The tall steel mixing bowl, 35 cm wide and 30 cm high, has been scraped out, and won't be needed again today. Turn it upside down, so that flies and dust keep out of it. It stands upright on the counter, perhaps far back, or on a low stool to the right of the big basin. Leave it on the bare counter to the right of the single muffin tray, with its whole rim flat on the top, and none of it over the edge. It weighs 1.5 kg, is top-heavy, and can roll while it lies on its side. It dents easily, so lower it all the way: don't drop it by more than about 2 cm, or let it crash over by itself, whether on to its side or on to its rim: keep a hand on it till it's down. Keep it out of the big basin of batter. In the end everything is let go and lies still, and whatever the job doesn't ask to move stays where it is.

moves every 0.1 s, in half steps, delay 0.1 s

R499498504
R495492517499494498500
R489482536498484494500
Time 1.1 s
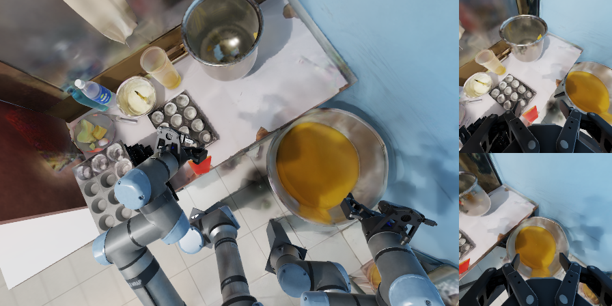C581 R581676236515586550595501470088 L449678281516587547595501468088

R479470561494474489500
R468458588493462486500
R459450615491452482500
R446444640490442478500
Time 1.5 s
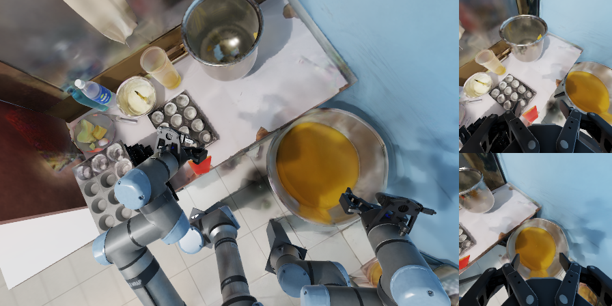C581 R579672243513586549598496481088 L449678281516587547595501468088

R434442666489434474500
R419444689488424472500
R406452710487416471500
R391462729487410469500
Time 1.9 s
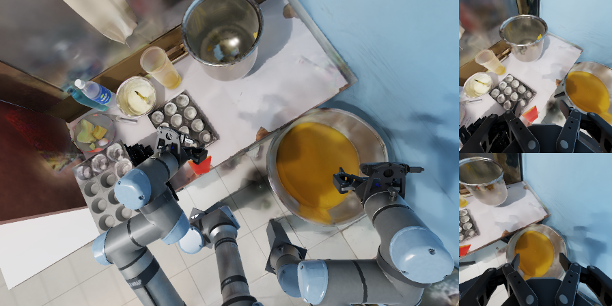C581 R571665264508587548598485510088 L449678281516587547595501468088

R411476679491430476500
R400486689490426474500
R387500698492422471500
R365512721491410469500
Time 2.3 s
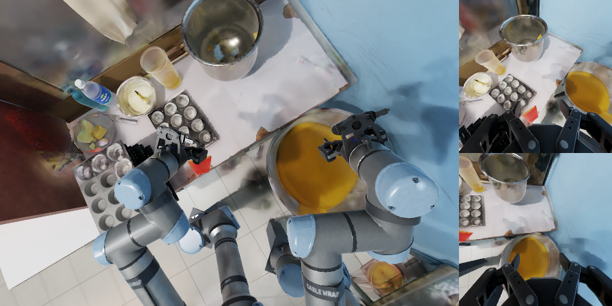C581 R559662287503589546587475542088 L449678281516587547595501468088

R388514679493428475500
R372530688495422474500
R359546693495418474500
R337566708496410472500
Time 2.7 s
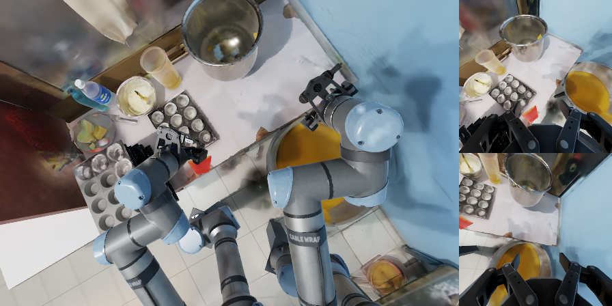C581 R546663308499590544568469566088 L449678281516587547595501468088

R368556665496428476500
R355572665496424476500
R348586661498422475500
R332604665498416475500
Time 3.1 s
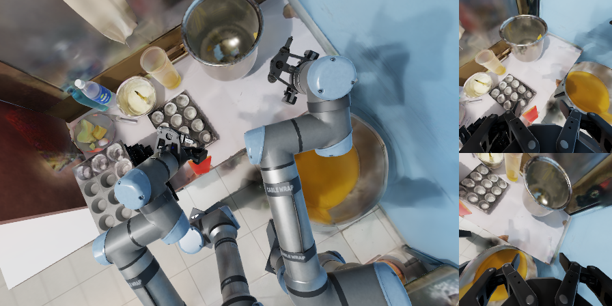C581 R527672333494591540536464586088 L449678281516587547595501468088

R365586627500432481500
R361596622500432481500
R362602612500432481500
R355612610500432481500
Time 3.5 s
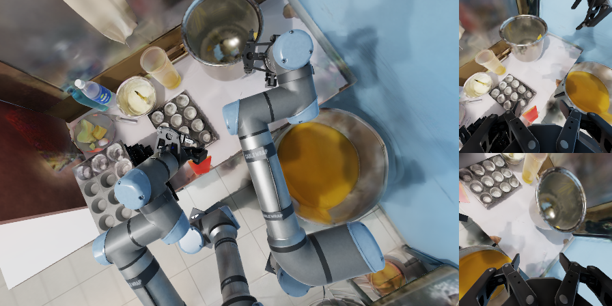C581 R510683349490592538505463593088 L449678281516587547595501468088

R356618601500432481500
R364614589500436483500
R382604572501444485500
R403586556500456489500
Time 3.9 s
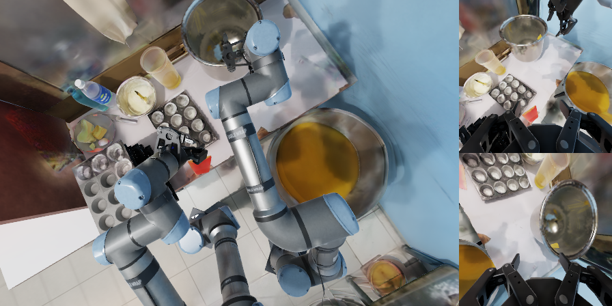C581 R493696361487593534476463590088 L449678281516587547595501468088

R429564538501468491500
R456542524501480496500
R473526514499488498500
R486514507499494498500
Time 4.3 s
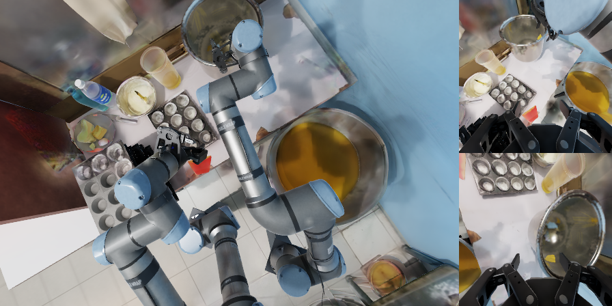C581 R485703366486593533464464586088 L449678281516587547595501468088

R492508503
R494504502
R496502501
hold
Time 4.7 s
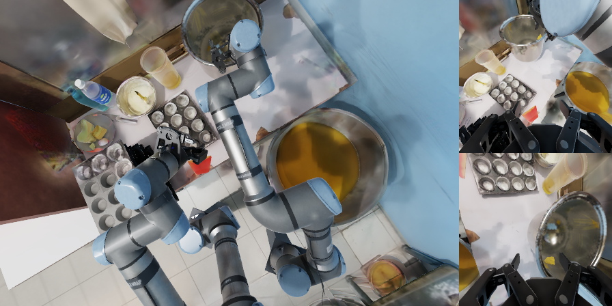C581 R484704366486593533463464586088 L449678281516587547595501468088

hold
hold
hold
hold
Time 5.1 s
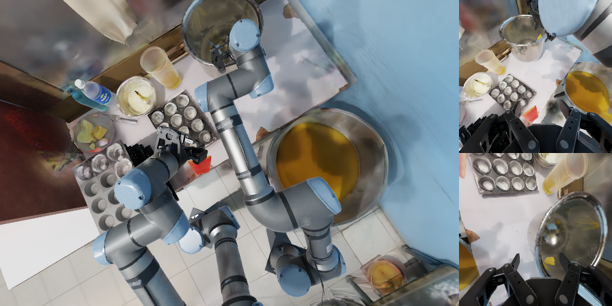C581 R484705366486594533463465586087 L449678281516587547595501468088

hold
R497540516
R492618543
R490656555
R492640548
R497602533
R500560517
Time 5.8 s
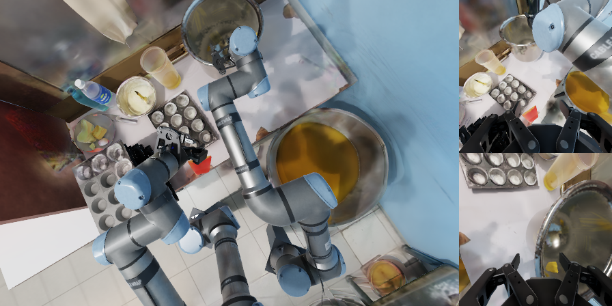C581 R483718371486593533463465586088 L449678281516587547595501468088

R501532508
R501516504
R503508503
R503504501
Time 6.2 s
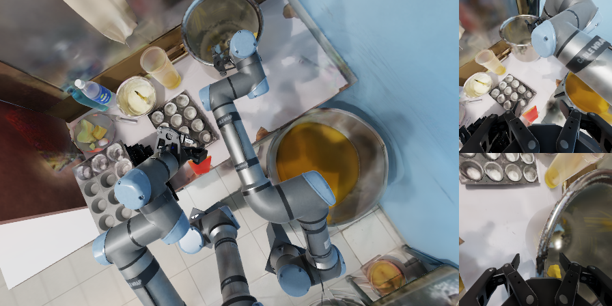C581 R482724373486594533463465586087 L449678281516587547595501468088

hold
hold
hold
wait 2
R500498500500500500460
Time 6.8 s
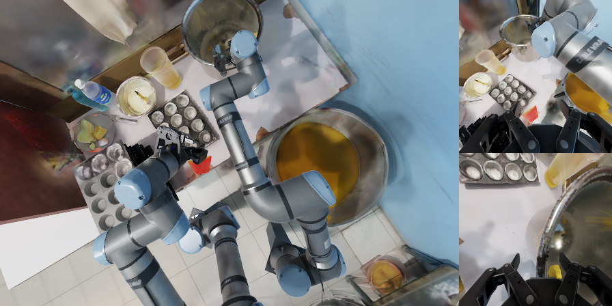C581 R483725373486594533463465586087 L449678281516587547595501468088

R500498500500500500460
R500498500500500500460
hold
R500498500500500500460
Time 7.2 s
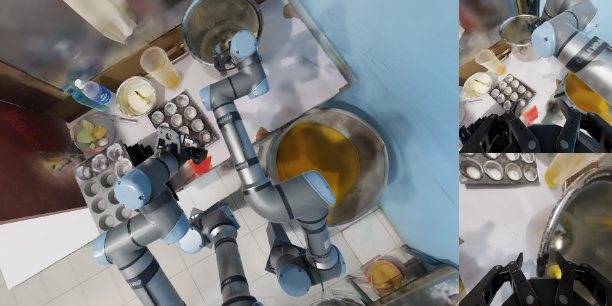C581 R483724373486594532463465586061 L449678281516587547595501468088

R500498500500500500460
R500498500500500500460
R500500500500500500460
R500500500500500500463
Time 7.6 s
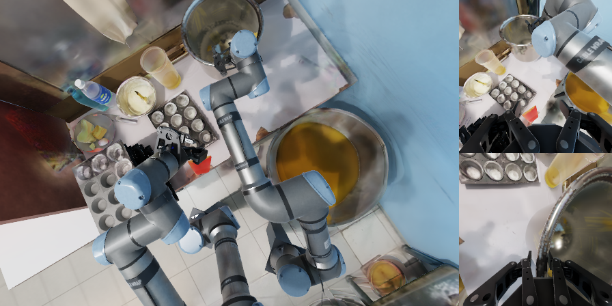C581 R483724373486594532463465586024 L449678281516587547595501468088

R500502500500500500476
R500502500500500500480
R500502500500500500480
R500502500500500500481
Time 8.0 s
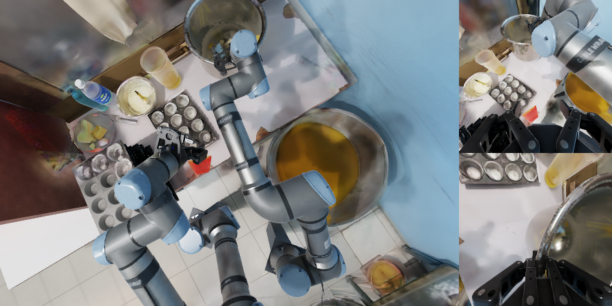C581 R483724373486594533463465586019 L449678281516587547595501468088

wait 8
R504502492
R507502485
R512502474496500499490
R515500465
